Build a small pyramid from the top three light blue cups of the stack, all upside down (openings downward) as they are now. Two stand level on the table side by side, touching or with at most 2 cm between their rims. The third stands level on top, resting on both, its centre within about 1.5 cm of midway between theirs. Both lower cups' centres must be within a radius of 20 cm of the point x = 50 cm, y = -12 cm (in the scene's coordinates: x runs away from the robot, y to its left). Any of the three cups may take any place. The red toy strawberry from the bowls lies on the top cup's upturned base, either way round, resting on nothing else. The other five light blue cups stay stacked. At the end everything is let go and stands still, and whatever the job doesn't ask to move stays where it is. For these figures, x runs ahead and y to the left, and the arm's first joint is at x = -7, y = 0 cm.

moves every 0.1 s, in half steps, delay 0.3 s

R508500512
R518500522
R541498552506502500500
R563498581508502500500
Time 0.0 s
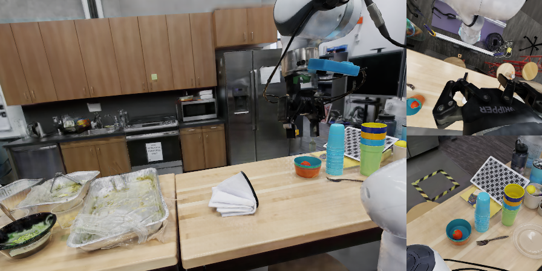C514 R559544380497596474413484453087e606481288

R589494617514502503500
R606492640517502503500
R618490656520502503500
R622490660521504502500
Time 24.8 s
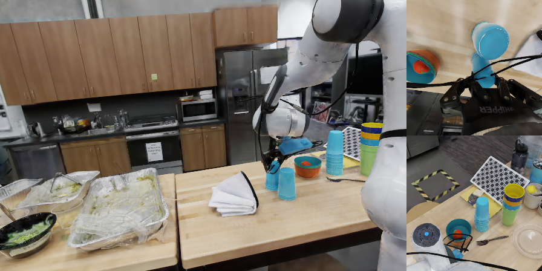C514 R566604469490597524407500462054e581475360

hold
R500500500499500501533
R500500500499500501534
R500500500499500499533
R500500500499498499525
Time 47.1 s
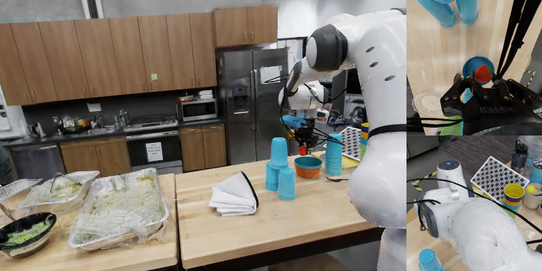C514 R611593489497600499478500597050e589486379

R450356401499504493490
R425382395499504493490
R402402392500506494490
R379436394500506494490
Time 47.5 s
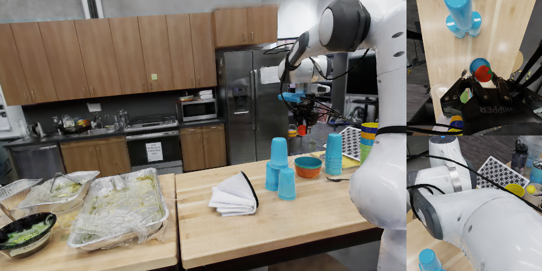C514 R606566482497600499476500597050e589477365

R367462401500506494490
R378488415502506493490
R393506428502506493490
R429514446502506493490
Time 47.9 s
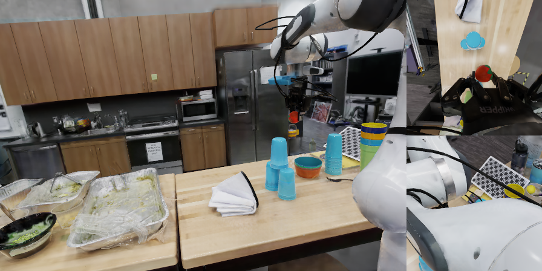C514 R589550469497600499476500597050e589471350

R456516462502506493490
R485514478504506493490
R500510489504506493490
R507508493504506493490
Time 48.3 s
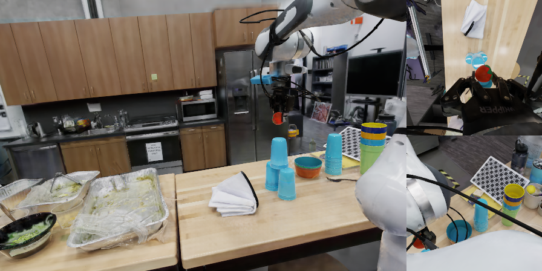C514 R571548459497600498476501597050e589469342

R509508497506506494490
R509508497506506494490
R509506497506506494490
R506506497504504496490
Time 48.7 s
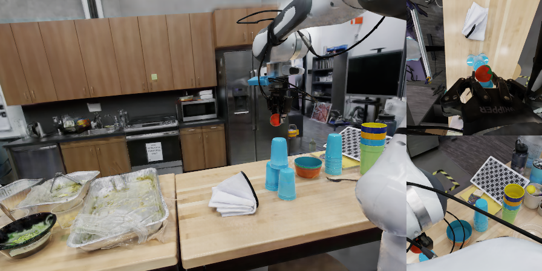C514 R569549458498600497476502597050e589469341

hold
hold
hold
hold
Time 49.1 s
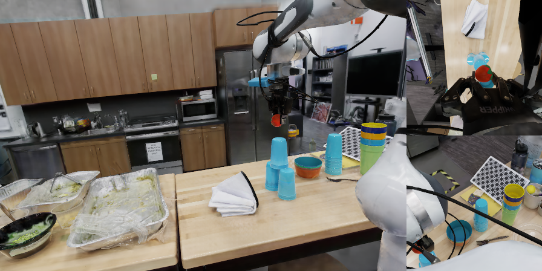C514 R570549457500600498478501598050e589469340

hold
hold
hold
hold
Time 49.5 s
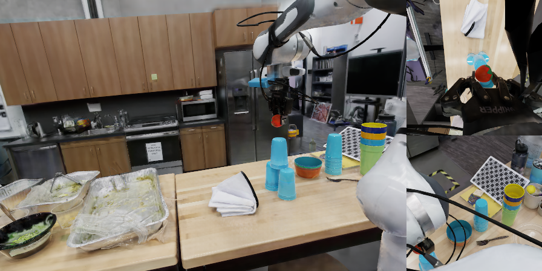C514 R570550457500600499479501598050e589469339

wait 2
R501510504
R504522504
R507542504
R510558504
R507558504
R506548503
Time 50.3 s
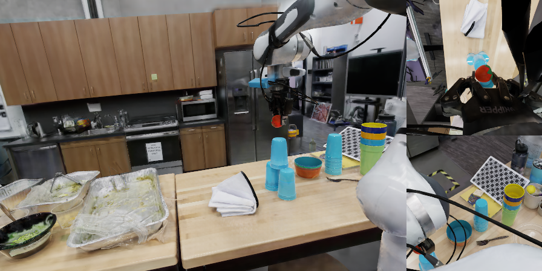C514 R570551457500600500479500598050e589469339

R503536503
R503528503
R503518503
R503512503
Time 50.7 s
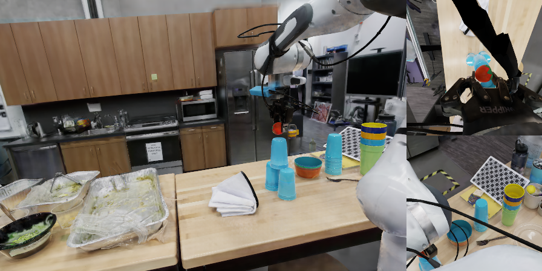C514 R571558457500600499479501598050e589469340

R503506503
R504504504
R503504503
R503504503
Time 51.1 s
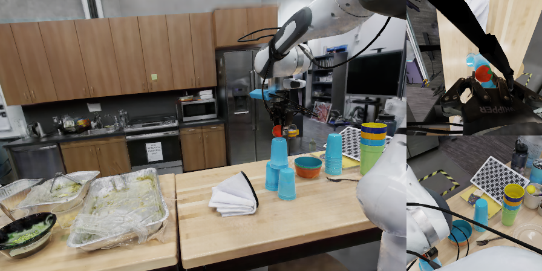C514 R571560457500600499479501598050e589469341

R503504503
R500502503
hold
hold
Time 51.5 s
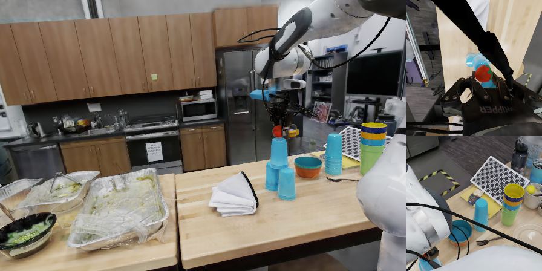C514 R572561457500600499479501598050e589469341

R497498500
R497498500
R497498500
R497498500
R497498500
R497496500500500500537
R497496500500500500537
R497496500500500500537
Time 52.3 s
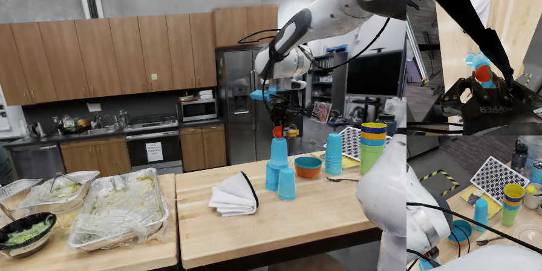C514 R572561458500600499478501598050e589469342

R499496501500500500529
R500498500500502500520
R500498500500502500511
R501488499
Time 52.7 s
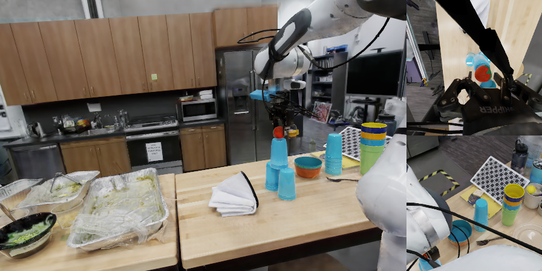C514 R572561458500600499478501598072e589469341

R499478499
R500450497
R499424493
R502398476
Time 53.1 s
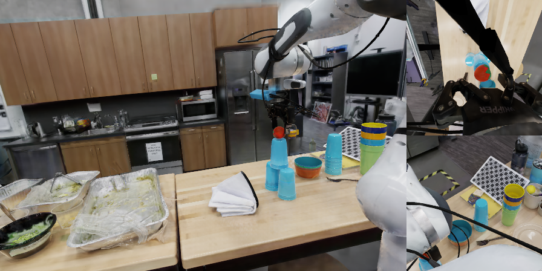C514 R572560458500600500478500598087e589469341

R504380463
R507396438
R512420420
R513452421
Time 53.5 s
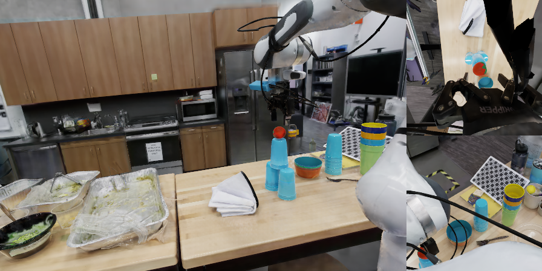C514 R571550458500600501478499598087e589469339

R514476428
R514496448
R512508464496504496500
R512512475497504494500
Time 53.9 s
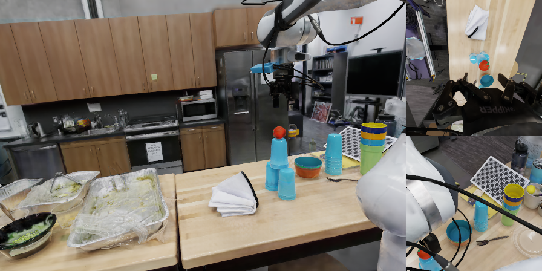C514 R571537451498600501477499597087e592468332

R512512480497504494500
R510510482497504494500
R510506485497504494500
R509504486499504496500
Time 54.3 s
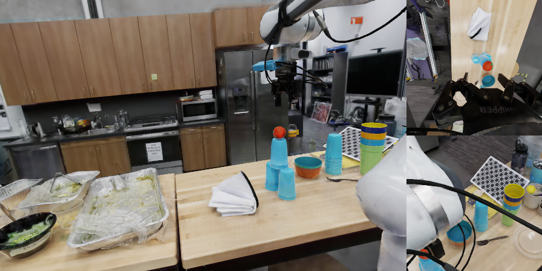C514 R572536447498600500477499597087e593468328

R507502490
R504500493
R502500496
hold
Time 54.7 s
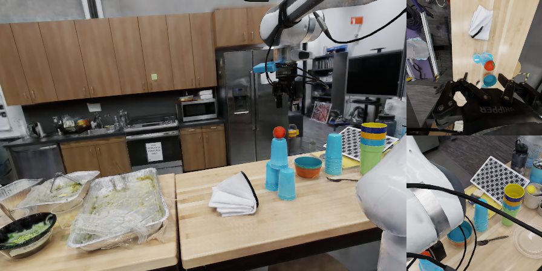C514 R573537446499600500478500598087e593468327

hold
hold
hold
hold
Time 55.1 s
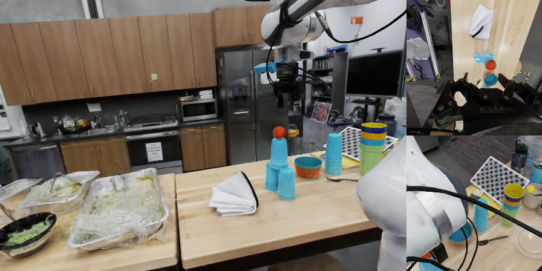C514 R573537445500600500479500598087e593468326

hold
hold
hold
hold
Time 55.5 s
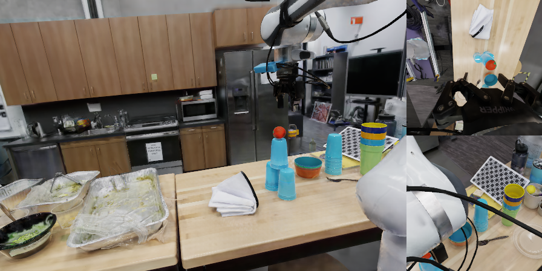C514 R573537445500600500479500598087e593468326

hold
hold
hold
hold
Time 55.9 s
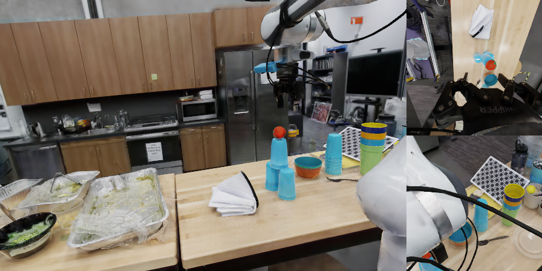C514 R573537445500600500479500598087e593468326

hold
hold
hold
hold
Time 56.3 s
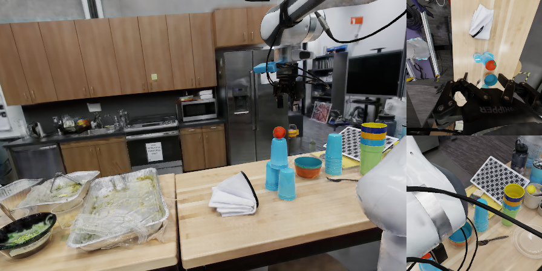C514 R573537445500600500479500598087e593468326

done
